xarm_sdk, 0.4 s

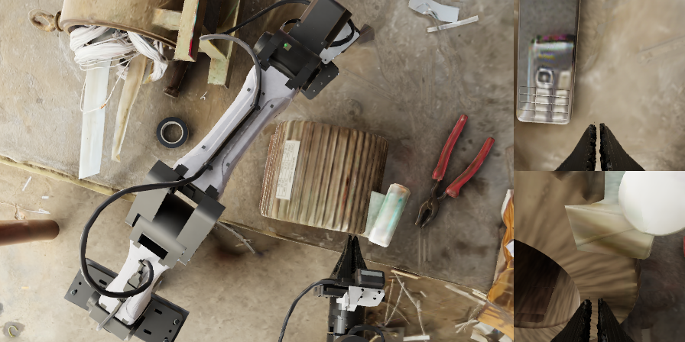R 286 -73 110, 91 35 -24, 35 -94 -2, 8. L 525 123 61, 29 -13 -95, -33 -94 3, 6. Camera 285 122 967, 4 0 -100, 47 -88 2
right.set_servo_cartesian([286.4, -72.9, 109.5, -175.1, -76.0, 15.8])
right.set_gripper_position(68)
left.set_servo_cartesian([525.4, 122.9, 61.2, 177.9, -18.5, -18.4])
left.set_gripper_position(51)

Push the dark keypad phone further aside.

right.set_servo_cartesian([286.4, -73.0, 109.8, -175.0, -76.0, 15.7])
right.set_gripper_position(74)
left.set_servo_cartesian([530.6, 121.2, 42.2, 179.6, -17.8, -17.5])
left.set_gripper_position(49)
